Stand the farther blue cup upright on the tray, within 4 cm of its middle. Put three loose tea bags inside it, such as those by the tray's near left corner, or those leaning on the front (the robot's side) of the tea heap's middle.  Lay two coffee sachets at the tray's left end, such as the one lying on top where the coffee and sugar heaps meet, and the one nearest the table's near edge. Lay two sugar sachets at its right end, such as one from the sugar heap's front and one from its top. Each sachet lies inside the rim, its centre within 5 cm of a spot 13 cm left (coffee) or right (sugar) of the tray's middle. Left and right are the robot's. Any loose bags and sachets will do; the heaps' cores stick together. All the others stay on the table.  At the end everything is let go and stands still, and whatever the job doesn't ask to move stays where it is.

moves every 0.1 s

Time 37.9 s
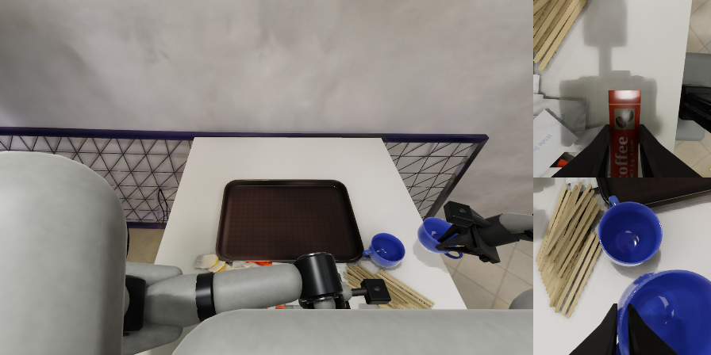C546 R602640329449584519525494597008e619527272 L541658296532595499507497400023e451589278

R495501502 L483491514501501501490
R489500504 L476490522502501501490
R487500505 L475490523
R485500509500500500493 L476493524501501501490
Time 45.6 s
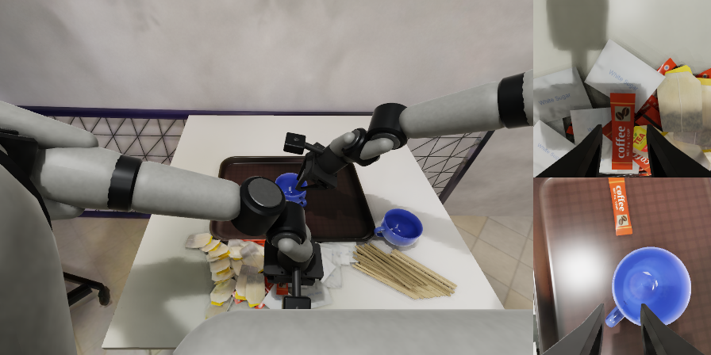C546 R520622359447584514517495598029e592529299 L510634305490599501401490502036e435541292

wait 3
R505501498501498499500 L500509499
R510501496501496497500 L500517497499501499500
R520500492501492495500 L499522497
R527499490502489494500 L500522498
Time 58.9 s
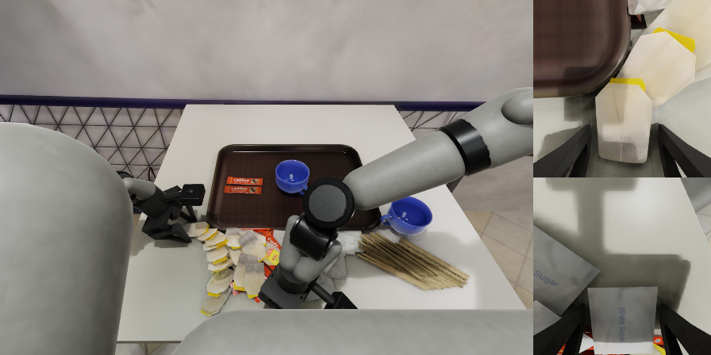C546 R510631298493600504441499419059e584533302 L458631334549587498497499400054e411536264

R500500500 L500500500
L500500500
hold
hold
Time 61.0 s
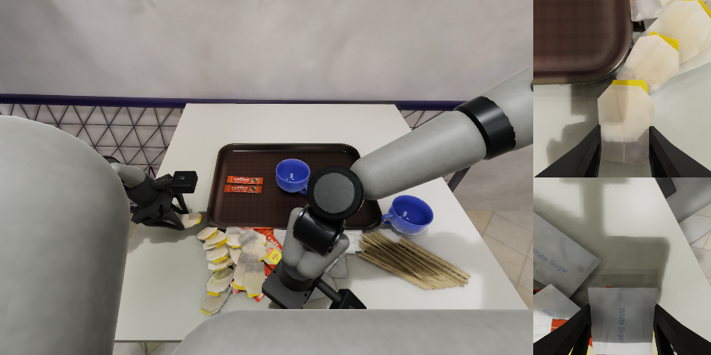C546 R511624296494600505441500419048e584525301 L455622334549587499498500400036e411530261

R500490498 L503492499
R500491498 L502492500
R500495497 L502493500
R500495497 L503495500
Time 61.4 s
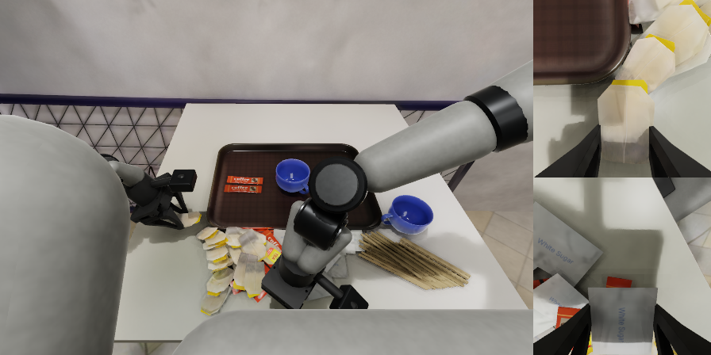C546 R511621297493600505441500419048e585523300 L455621334549587499498500400036e411529261

R501494496 L504495500
R500493497 L504496500
R500494498 L504496500
R500497498 L502497500
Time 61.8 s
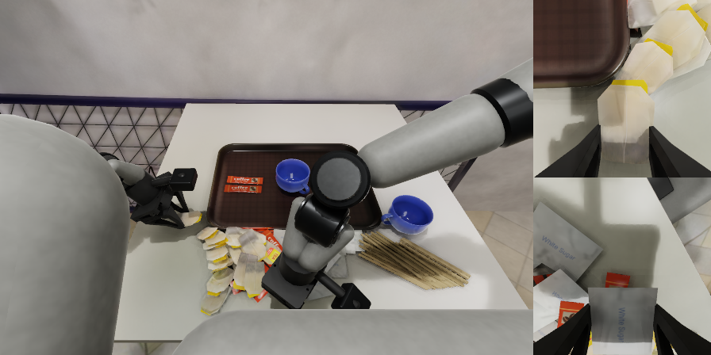C546 R511618296493600505441500419048e585522299 L456620334549587498498499400036e411529261

R500499498 L501498500
R500501497
R500501497
R500500497
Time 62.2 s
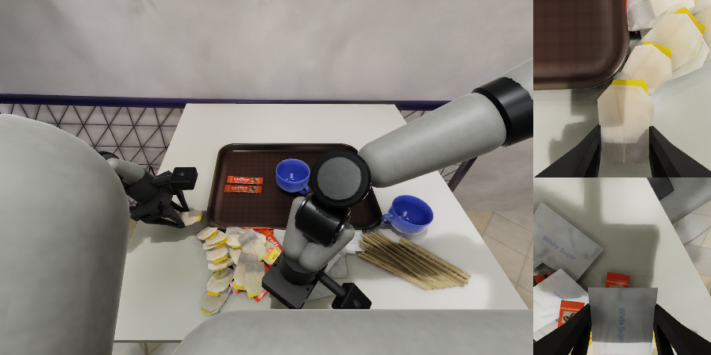C546 R511618296493600505441500419048e585521299 L456620334549587498497499400036e411529261

hold
hold
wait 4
R504500500500501500486 L502496501502502502484
R507499500500503500490 L505491503503505504490
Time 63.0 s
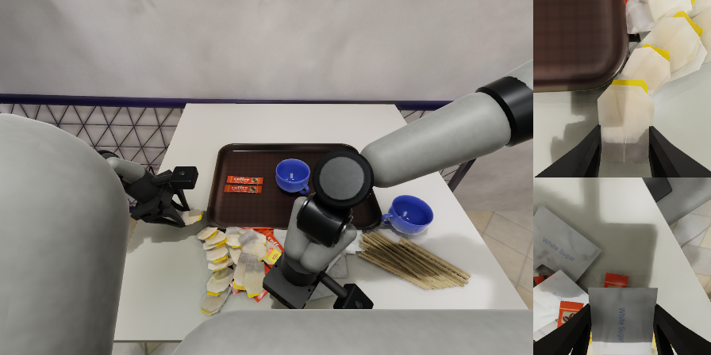C546 R511618296493600504441499419048e586521299 L456619334550587498497500400036e411528261

R514498499499507500490 L511483507507509507490
R519496500500510500490 L514479510509511510490
R523496503500512500490 L521478513510513510490
R523495506501512500490 L524481515510513511490
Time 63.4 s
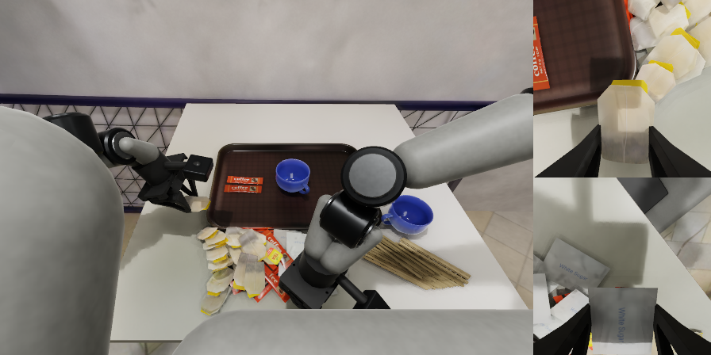C546 R519615294493600503432498427048e595521293 L462610338537593502480511403036e411525262

R523495508501513499490 L529485516510513510490
R523497506499512500490 L532486517510514510490
R522498506498511500490 L530490518509513510490
R522498509499512500490 L532492518510513510490
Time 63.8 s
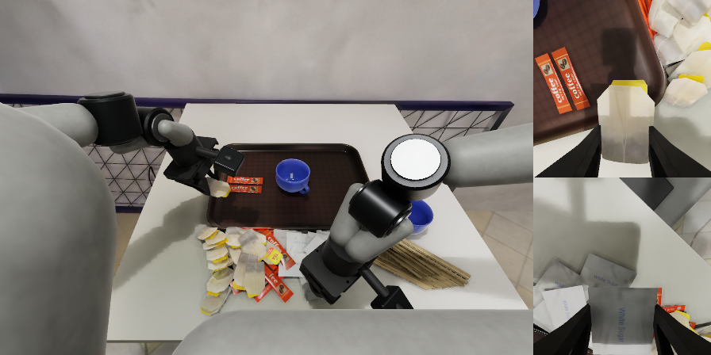C546 R527613297493600504422497438048e607529283 L473604345524597510460519410036e414528268

R522499510499512499490 L534494518510514510490
R522499510499512500490 L535495517509514509490
R522499512499512500490 L535496518510513509490
R521499514499512499490 L533498519510513510490
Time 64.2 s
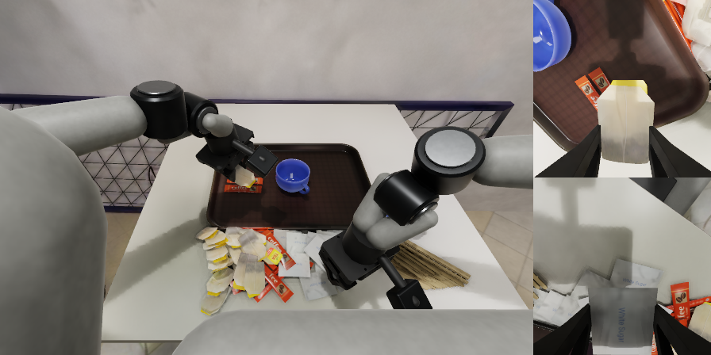C546 R535612300493600502413495450048e614533275 L486601352514597519441524423036e418533277

R521500516499512499490e508500488 L532501519510513510490
R520499520500512499490e507498490 L532501520510513510490
R518498522501512499490 L534502519510513510490
R518499523501512499490 L534502519509513510490
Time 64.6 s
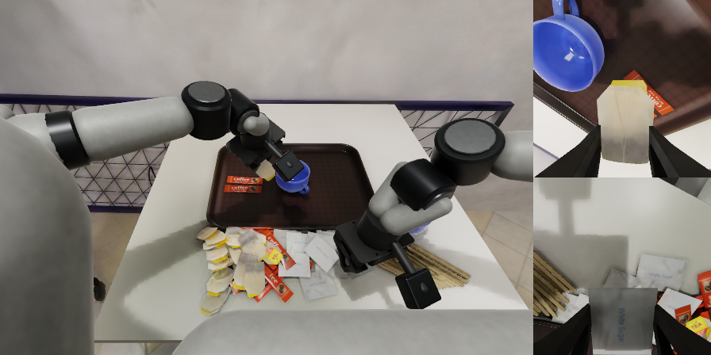C546 R542611306494600501407495463048e616533271 L498601360505595530425524438036e426538287

R519501523500513499490 L534504519509513510490
R518501522499513500490 L533505520510514510490e526515522
R517501522499512499490 L533509518510514510490e526516520
R516502523499512499490e500494502 L532513517510513510490
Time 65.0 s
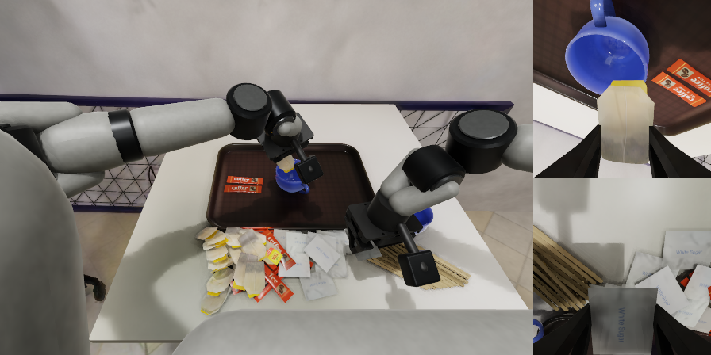C546 R547611313493600501403494478048e618535269 L510602368498590543412520456036e435542295

R515502523500512499490e499491505 L526524511507510508490
R513501525500512499490 L521527509506509506490
R512502526500512499490 L512530507504505503490
R512505525499512499490 L505536501
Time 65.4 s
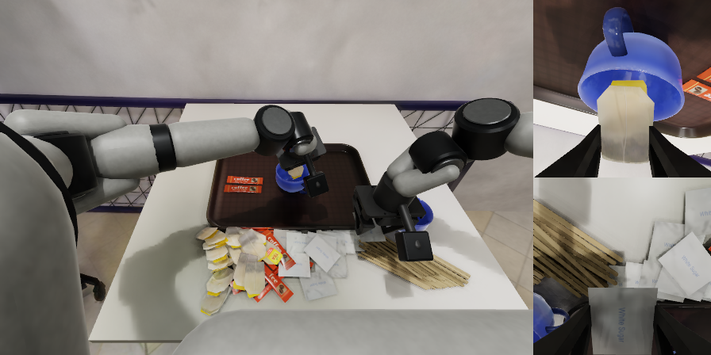C546 R552610322494600501400494494048e617532271 L516611371495587550407514466036e442547299

R510506523499512499490 L503529499
R509507523499512499490 L503520499
R508508522498512500490e491487515 L503510501501501499514
R507509522498512500490e488484518 L502506501501500499512
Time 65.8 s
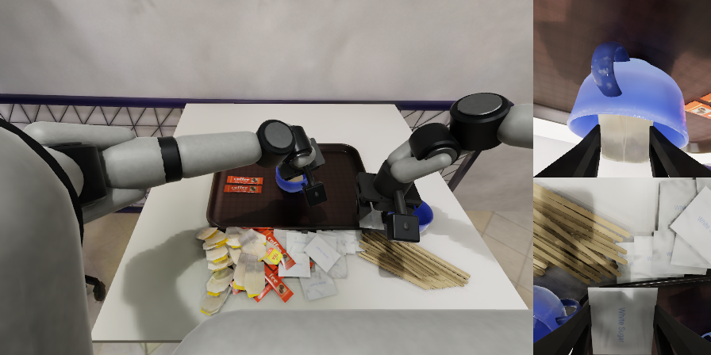C546 R555613330493600500401493510047e615529275 L517616371496587549407514466042e443550299

R506506525499511498490 L501505500500500499510
R504505527500511499490 L501505500
R504509524499511499490 L501500500
R503512522498512499490e483489520 L501495500
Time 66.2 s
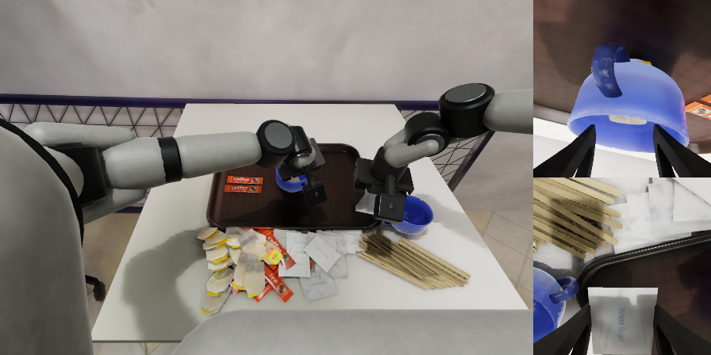C546 R555613340493600500403493524047e610525281 L517617371496587549407514466046e443550299

R501513521498512499490e480487522 L499484499
R500511523499511498490 L498474498499501500500
R498508525500511499490 L489474493497501502500
R497511523499511499490 L481482487495501503500
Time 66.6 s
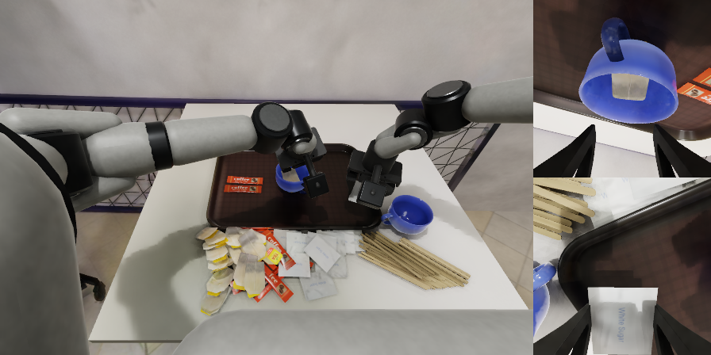C546 R555616347494600500407494537047e604522287 L516609369497588548407515467046e441546299

R494515519498511499490e479500520 L477492478493502504500
R492515519498511499490e478500520 L476495474493502504500
R492515518499511498490 L479496472493502504507
R493515519499511498490 L481498470492503504507
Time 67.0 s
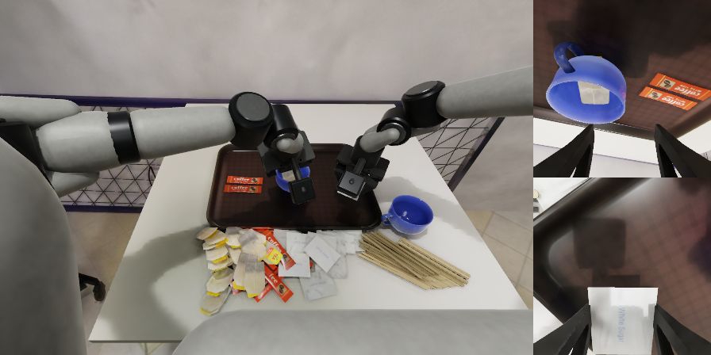C546 R551620356493600499415495552047e596523295 L507606358494592538405506469050e434539294

R489517514498511499490 L483500468492503504505
R488516514498511499490 L483499468492502504500
R491518510499508498490 L485501467492502504500
R495520507499506498490 L486501467492502504500
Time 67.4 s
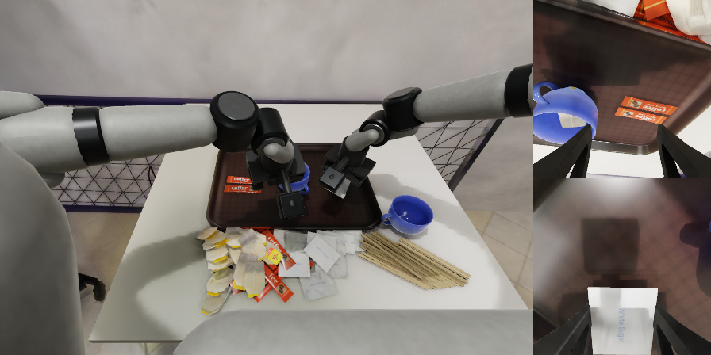C546 R546625361493600499422495563047e591526299 L502605346491596528404499472053e429534289

R498518502498503498490 L487502466492503504500
R501514502 L488501466492503504500e493483489
R502508501500501499515 L489502466492502504500e495483490
R503506501500501499515 L491501467493503503500
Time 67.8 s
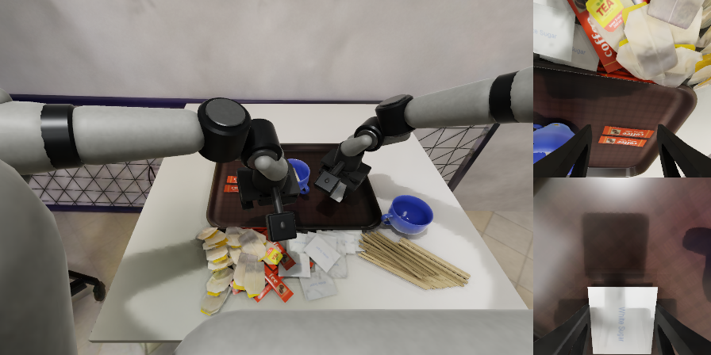C546 R545628361493600498423496564054e590528301 L498606332487598517403491476053e426529285

R503504501500501499512 L493502467493503503500
R502504501 L492505465492502504500
R503495500 L495507465492502504500e501487495
R503486500 L498507466492503504500e504486497
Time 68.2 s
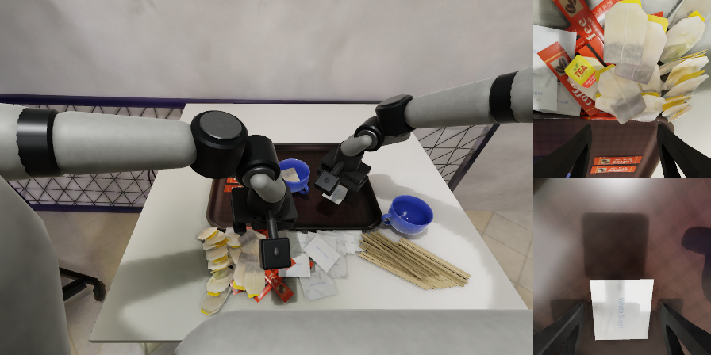C546 R545627361493600498423496564061e590528300 L494609317481598506403483482053e425526282

R502481501 L502507472494503503500
R502480503 L507507480495502501500
R502485500 L507509480495502501500
R502494498 L505511485496501502500e510494507
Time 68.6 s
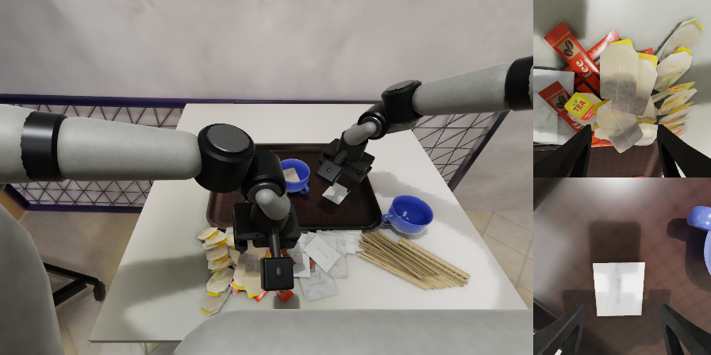C546 R545621362493600499424496565061e591524299 L495610311479598501403480485053e426525283

R502499498 L504512488497501501500e511493508
R501501498 L504509497
R502501498 L503506502501499500500
R502501498 L501509499499500500500
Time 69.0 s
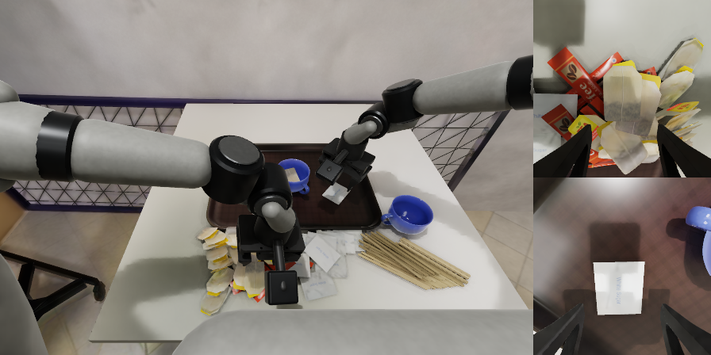C546 R545620362493600499424496565061e591524299 L497614306478597497403478487053e429523285

R502501499 L500510499e507498505
L500511500e507497504
L499509500
L502504502
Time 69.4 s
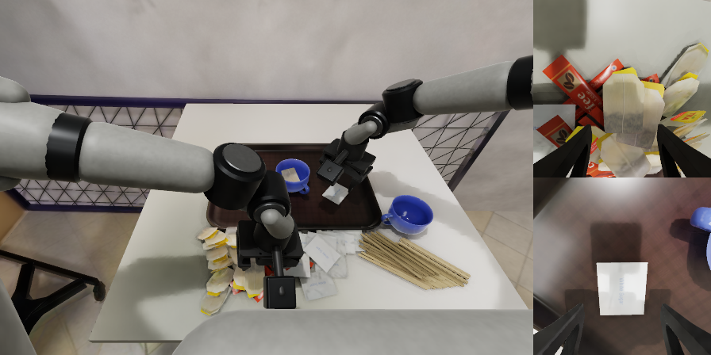C546 R546620361494600498424497565061e591524299 L496617306478597496403478488053e430523286

L501503501
L500503502
L500502502
L500502502
L500502501
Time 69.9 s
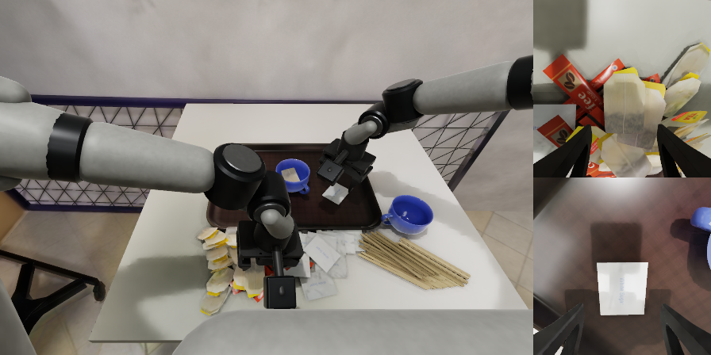C546 R546620361494600498424497565061e591524299 L496617306478598497403478487053e430523286

L500502501
hold
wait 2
R501496499500502501500 L499508502
R503491499500503501500 L498514504500502500500
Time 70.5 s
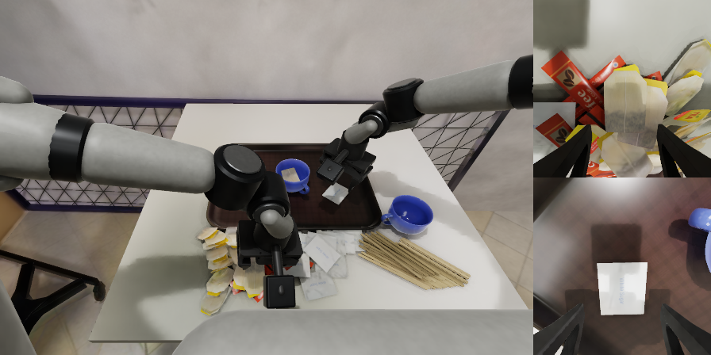C546 R545620361494600498424497565061e591524299 L496618307478598497403478487053e431523286

R511482498501507502500 L497519501
R516477498501510503500 L497521497
R523476497501512504500 L498516495
R529479497501513503500 L499511497
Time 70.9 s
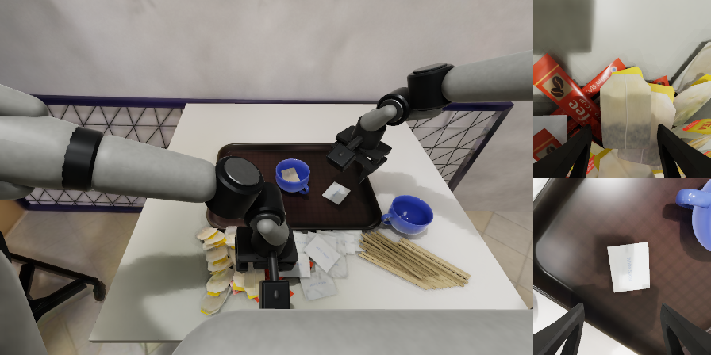C546 R551610360489599500433493574061e598519292 L495624308478597498403478488053e431526288

R533486493500513503500 L499507498499500500474
R533488493500512504500 L500506498499500500474
R534491493500513504500 L501505498499500500484
R535493493501513503500 L501505498500499499492
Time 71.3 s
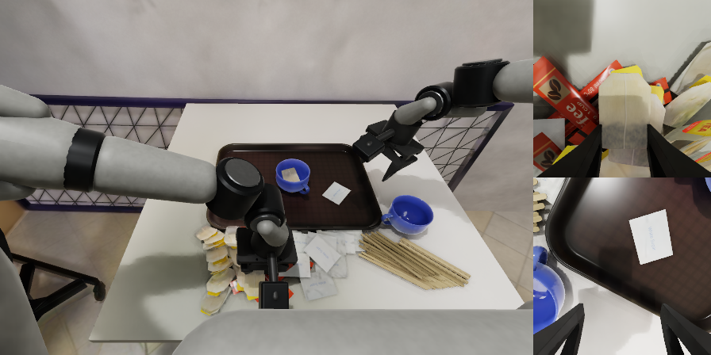C546 R563605357484599502447490584061e608519283 L495624307477597498403477489035e431526288

R534495493501512503500 L501499498500499499493
R531497494501510503500 L502494498499500499493
R523499496501508502500 L503493498499500499504
R518501496500506502500 L503488499
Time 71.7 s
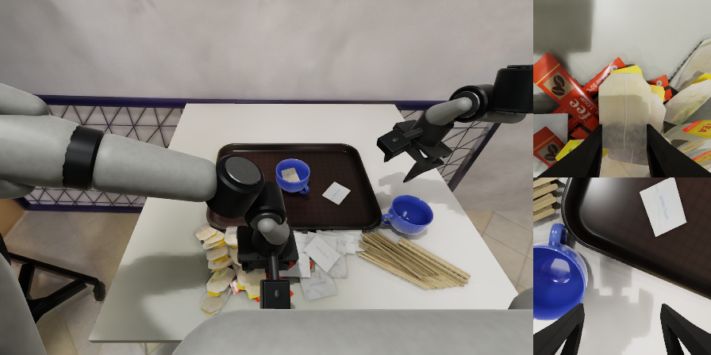C546 R573603355481598505458487590061e614521274 L495623308478598498403478488034e431525288

R516503496500505501500e507504490 L502486498
R517504497500505501500e506504490 L502485498
R512502497501504501500 L500488497
R510501499501504501500 L501490497
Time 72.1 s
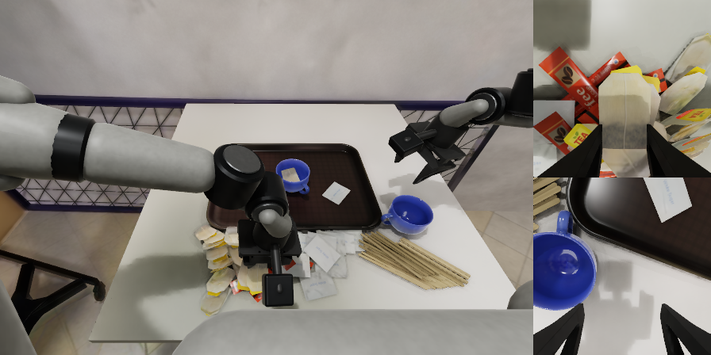C546 R578602354479598506464486592061e617523271 L496618308479598498403479488034e431523286

R507503498 L500493497
R508504498 L500493497
R509505498500502500500 L500492496e503491499
R509505497500503500500 L501491497e503490499
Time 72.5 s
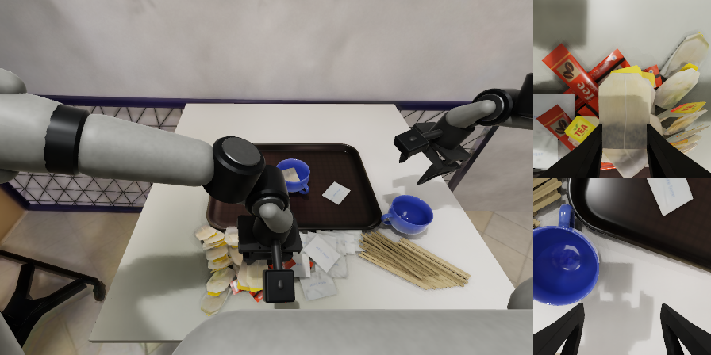C546 R581603354478597507467486593061e618524269 L496615308478598498403478487034e431521286

R509504497500503500500 L501492498
R505503498 L501497497
R503504499 L501498496
R502504499 L502499496
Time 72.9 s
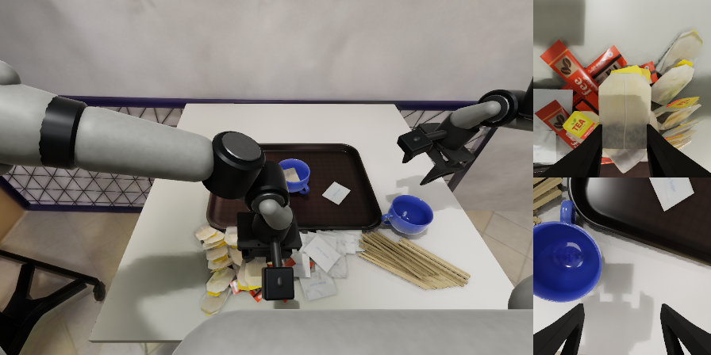C546 R582603354478597508468485594061e619525268 L495614308477597498403477487034e431519286

R502504499 L502499496
R502504499 L502500496
R502504499 L502500496
R502504499 L501500497
R501503499
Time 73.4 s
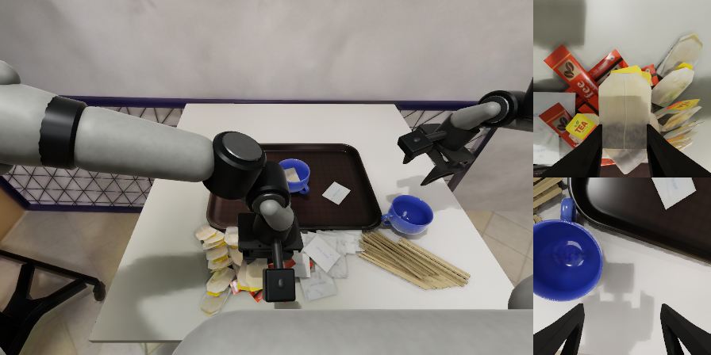C546 R582603353479597508468486594061e619525268 L496614307478598497403478488034e431519285

R500503499
R500502499
hold
hold
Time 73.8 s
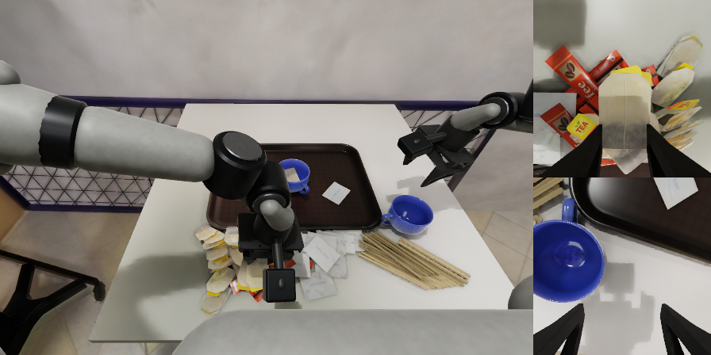C546 R583603353478597507468486594061e619525268 L496614307478598497403478488034e431519286

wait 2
L501496504501500500490
L502492507502499499490
L504485516504498498490
L505482523505496497490
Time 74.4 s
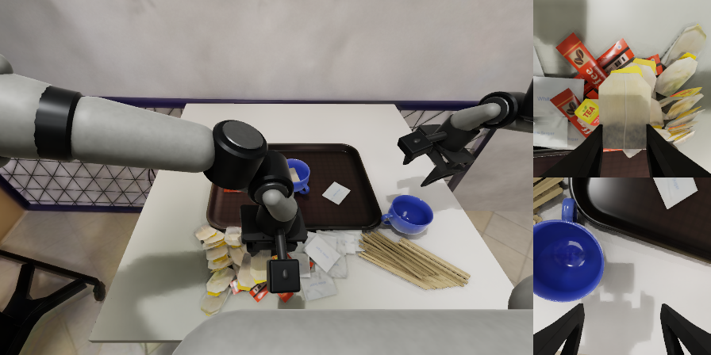C546 R583603353479597508468486594061e619525268 L498609311481598500403481486033e431517285

L507483530506496496490
L507487532506496496490
L507492534505495496490
L509494535505495495490
